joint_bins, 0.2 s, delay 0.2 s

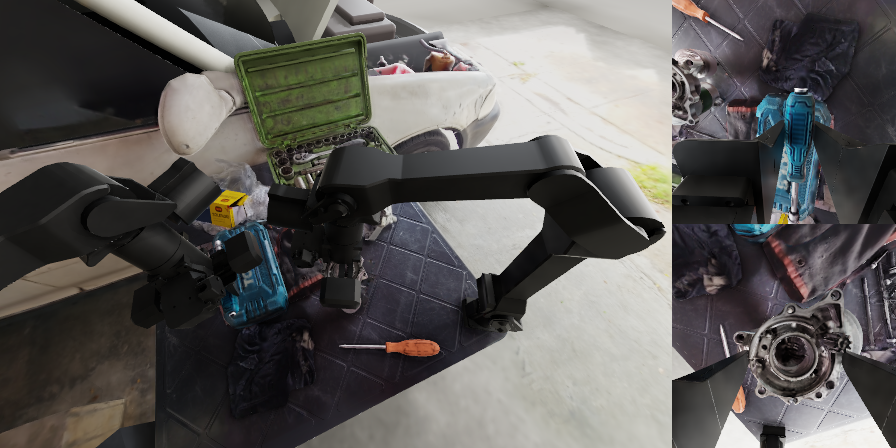R joints -2 100 82 -73 0 -7, 173 -131 128, -2 -1 -100, 89 -45 -1, 79. L joints 19 108 100 -79 15 123, 191 77 163, -18 -20 -96, -11 98 -18, 21. Camera 5 -46 572, 51 -21 -83, -38 -93 0

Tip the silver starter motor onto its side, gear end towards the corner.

122 101 100 153 126 133 179 128 128 128 128 128 128 31
